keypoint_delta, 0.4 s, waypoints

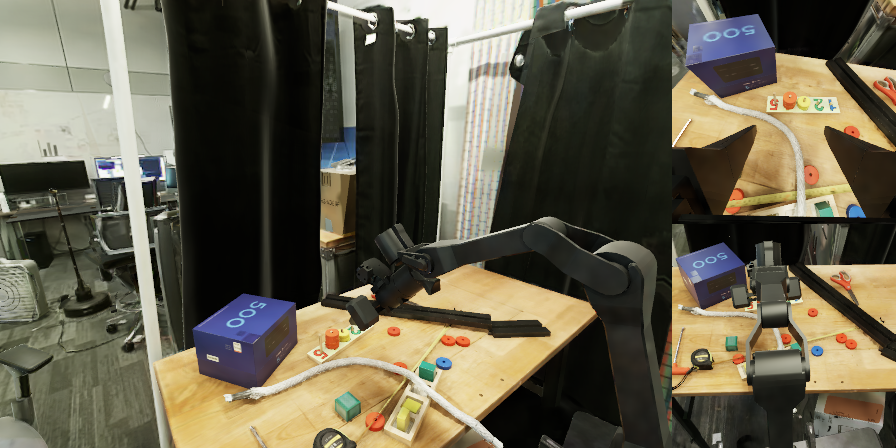R 54 387 672, -51 71 48, 68 0 73, 81. Camera 541, -1 25 97, 100 3 0

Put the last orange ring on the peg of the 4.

R507490490498501496504501503
